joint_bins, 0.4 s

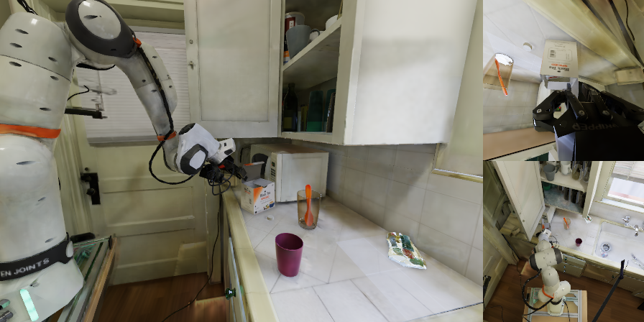R joints 23 15 -7 -143 0 208 1, 615 177 163, 73 20 -65, -27 96 0, 34. Camera 260 -535 384, 44 88 -18, 90 -44 -1

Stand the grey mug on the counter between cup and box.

120 82 121 112 134 90 115 98
